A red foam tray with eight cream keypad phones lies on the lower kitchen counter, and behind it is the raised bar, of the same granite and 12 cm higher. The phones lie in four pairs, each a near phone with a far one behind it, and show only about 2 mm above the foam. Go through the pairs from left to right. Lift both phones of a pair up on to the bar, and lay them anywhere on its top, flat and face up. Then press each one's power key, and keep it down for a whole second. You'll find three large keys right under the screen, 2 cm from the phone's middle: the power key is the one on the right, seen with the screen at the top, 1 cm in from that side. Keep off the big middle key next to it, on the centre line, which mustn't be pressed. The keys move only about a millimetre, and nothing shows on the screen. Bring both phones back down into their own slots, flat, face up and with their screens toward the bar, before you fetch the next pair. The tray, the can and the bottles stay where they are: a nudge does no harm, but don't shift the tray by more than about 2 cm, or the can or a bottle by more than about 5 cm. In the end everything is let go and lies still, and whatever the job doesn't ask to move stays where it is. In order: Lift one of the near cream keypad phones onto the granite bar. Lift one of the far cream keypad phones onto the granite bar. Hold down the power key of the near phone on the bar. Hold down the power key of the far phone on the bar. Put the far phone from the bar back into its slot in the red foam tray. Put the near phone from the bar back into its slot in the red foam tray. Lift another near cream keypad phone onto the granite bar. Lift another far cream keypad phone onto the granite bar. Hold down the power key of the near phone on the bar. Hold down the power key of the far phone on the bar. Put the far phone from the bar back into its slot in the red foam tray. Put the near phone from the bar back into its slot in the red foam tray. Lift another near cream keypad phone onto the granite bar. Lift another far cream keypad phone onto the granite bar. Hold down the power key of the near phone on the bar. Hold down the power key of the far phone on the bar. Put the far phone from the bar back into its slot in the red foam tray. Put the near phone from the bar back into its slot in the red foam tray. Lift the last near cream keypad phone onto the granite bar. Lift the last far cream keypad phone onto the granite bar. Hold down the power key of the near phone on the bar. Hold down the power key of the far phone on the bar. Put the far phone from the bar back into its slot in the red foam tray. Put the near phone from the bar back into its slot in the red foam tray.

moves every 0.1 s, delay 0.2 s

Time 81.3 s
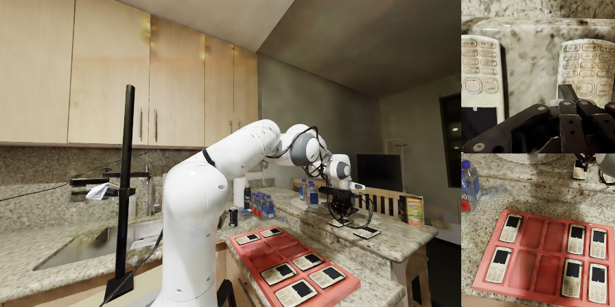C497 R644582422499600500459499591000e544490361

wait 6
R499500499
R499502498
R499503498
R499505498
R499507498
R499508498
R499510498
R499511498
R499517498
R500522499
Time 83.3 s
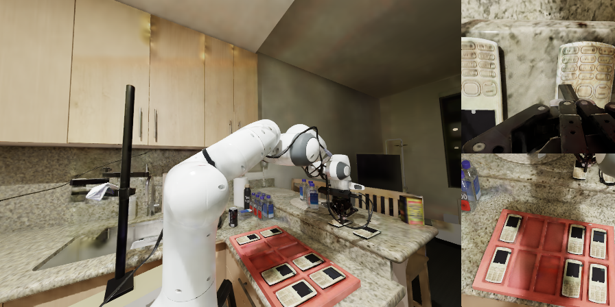C497 R643583422499600500459499591000e544490361

R501535499
R501535499
R501535499
R501535499
R501535499
R501535499
R501535499
R501535499
R501535499
R501535499
R501515499
R501494499
R501486498
R501478497
R508477477
R514480458
R520490441
R521500432
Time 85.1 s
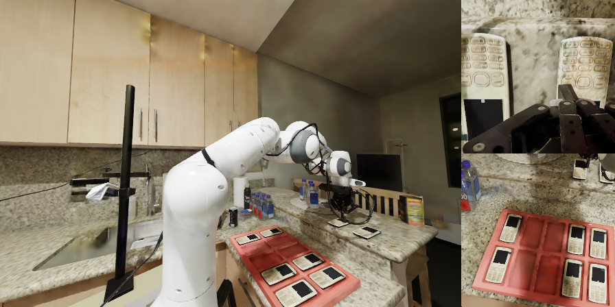C497 R645577420500600500460500591000e544487359

R516508440
R511513453
R505516474
R501517489502497498500
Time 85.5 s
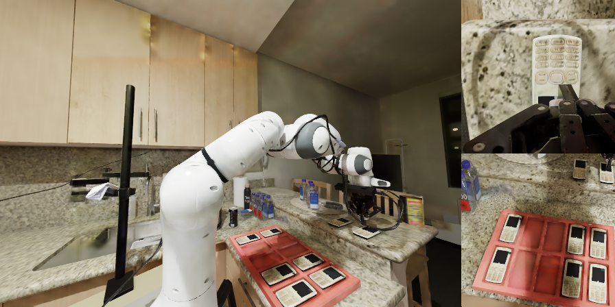C497 R652575403499600500461500592000e546484353

R500516498502497498500
R499515501502497498500
R499510501501498498500
R501507501501498498500
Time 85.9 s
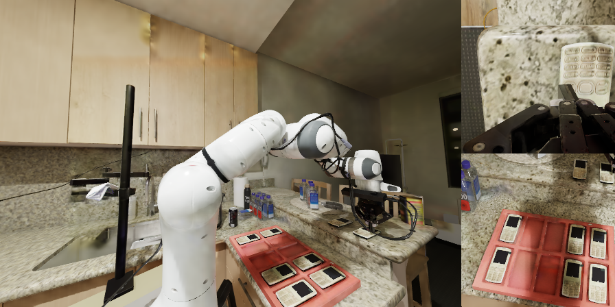C497 R653579396498600500461500592000e547484350

R501504501
R502503501501498498500
R502503501501498498500
R502503501501498498500
R501503500
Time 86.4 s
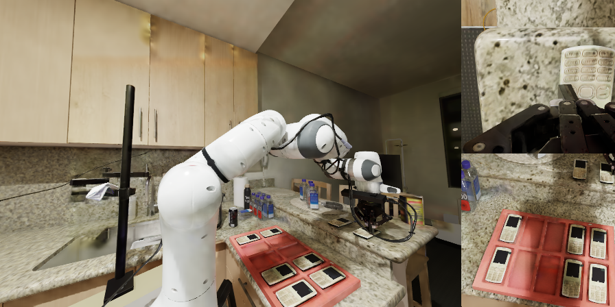C497 R653581396498600500460500592000e547484350

R500502499
hold
hold
R498498501
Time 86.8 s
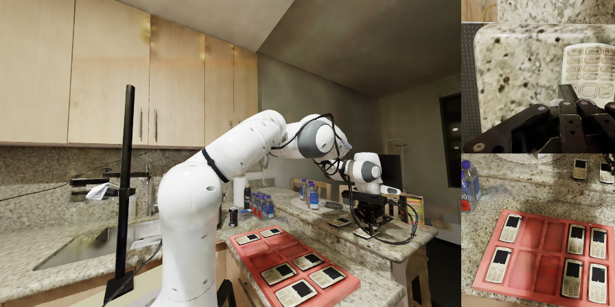C497 R653582396500600500459500591000e547484350

R498499502
R499500502
hold
hold
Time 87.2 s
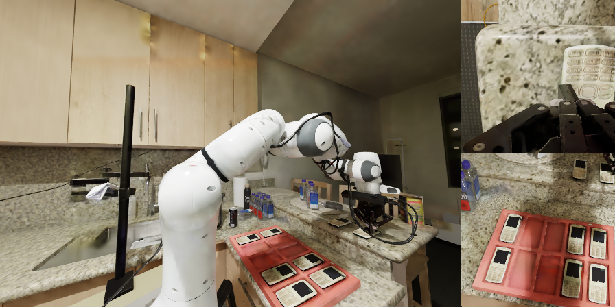C497 R653581396500600500459500591000e547483350

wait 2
R502503503
R503505505501499500500
R503507505
R503508504
R504510503
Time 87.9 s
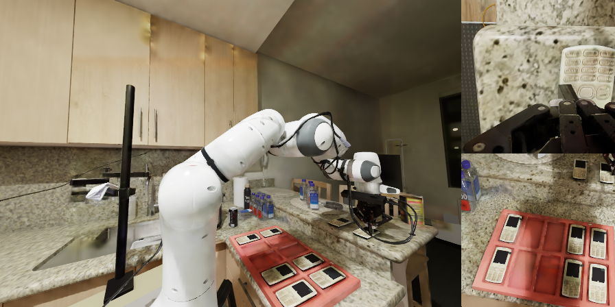C497 R653581396500600500459500591000e547483350

R504510503
R504511503
R504511503
R504516503
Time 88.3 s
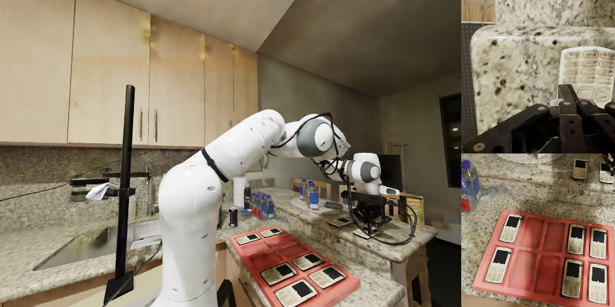C497 R652582396500600501458499591000e547483350

R504521503
R504528503
R504536503
R504535503
R504535503
R504535503
R504535503
R504535503
R504535502
R504535503
R504535503
R504535503
R504535503
R504535503
R504535503
R504515502
R504495502
R502488501
R500482500
R500481500500500500540
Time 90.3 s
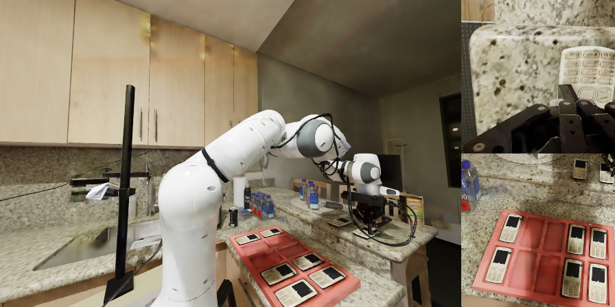C497 R653583397500600501458499591000e547484350

R498484499500500501540
R493490503500500502540
R489495508499500503540
R487501512499500503540
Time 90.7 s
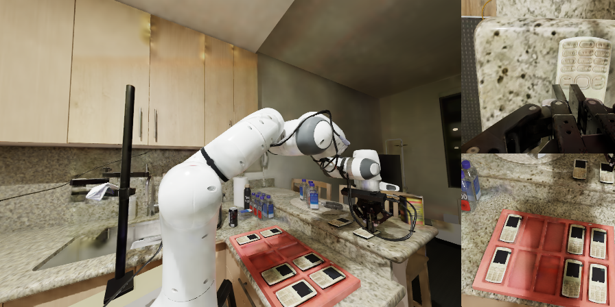C497 R654578397502600502458499591017e546482350

R485504515499500502540
R488508511499501502540
R492512506499502502537
R496514501500503501527
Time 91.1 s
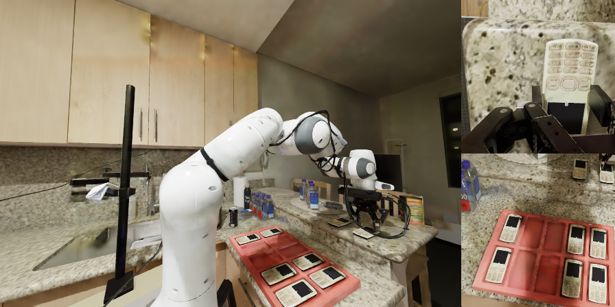C497 R652578401501600501456499590054e545482351

R499516499500503501517
R501516500500503500509
R503515500
R504512501
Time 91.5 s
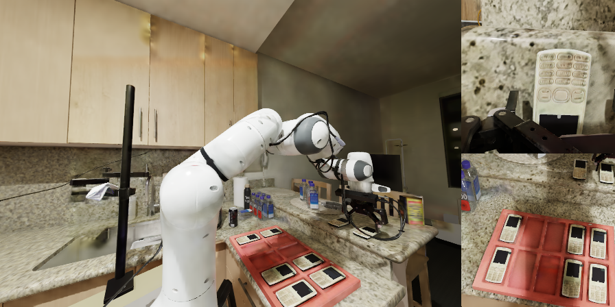C497 R649581401499600501456499590086e545482352

R504509501
R504506502
R504505502
R504504502
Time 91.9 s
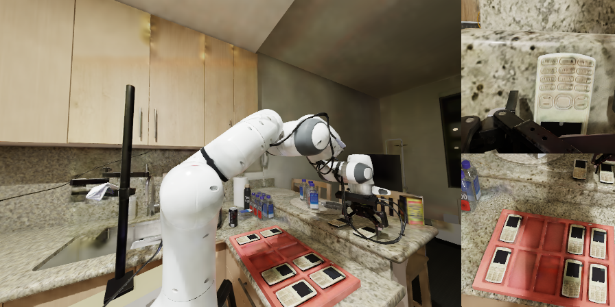C497 R649584401499600501456499590086e546482352

R504504502
R504504502
R504503502
R504502502
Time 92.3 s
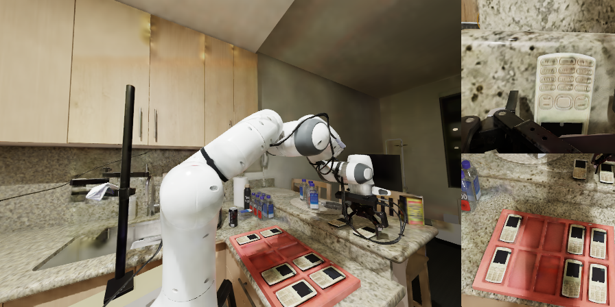C497 R649584401499600501458499591086e546483352

R504500501
R503499501
R502499501
hold
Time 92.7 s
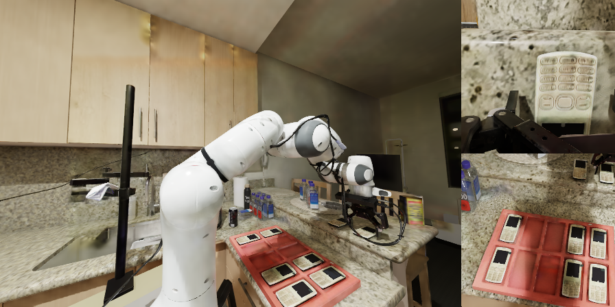C497 R650585401500600501459499591086e546484352

hold
R499500498
R499500497
R498500497
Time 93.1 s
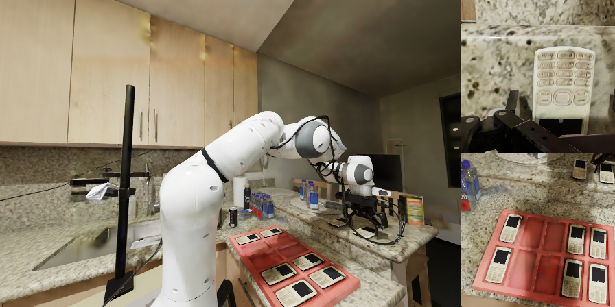C497 R650585402500600502459499591086e546484352

R498499498
R498499499
R498499499
R498499499
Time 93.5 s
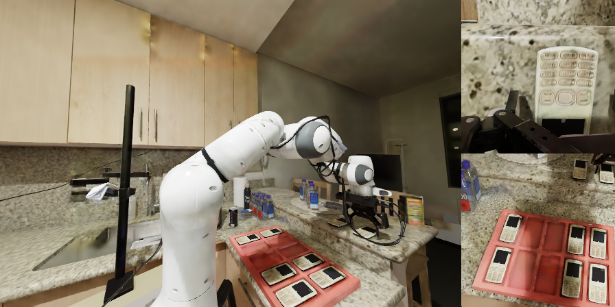C497 R650585402500600501459499591086e546484352

hold
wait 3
R499499500500500500460
R499499500500500500460
R499499500500500500460
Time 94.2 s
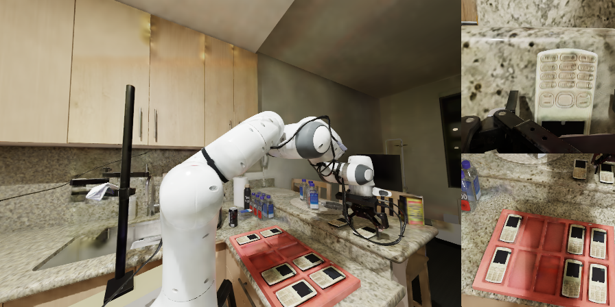C497 R650585401500600501459499591085e546484352

R499499500500500500466
R499499500500500500477
R499500500500500500485
R499500500500500500485
